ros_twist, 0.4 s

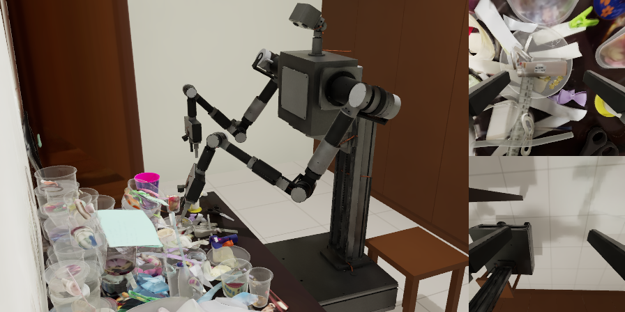R 390 -428 91, -2 0 -100, -2 -100 0, 82. L 578 93 62, 39 -11 -92, -27 -96 1, 82. Camera 956 1674 864, -32 -88 -34, -94 34 0

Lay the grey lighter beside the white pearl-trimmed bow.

right_twist: {linear: {x: 0.000, y: 0.000, z: 0.000}, angular: {x: 0.00, y: 0.00, z: 0.00}}
right_gripper: {position: 0.082}
left_twist: {linear: {x: 0.004, y: 0.006, z: -0.017}, angular: {x: 0.01, y: 0.00, z: 0.03}}
left_gripper: {position: 0.081}
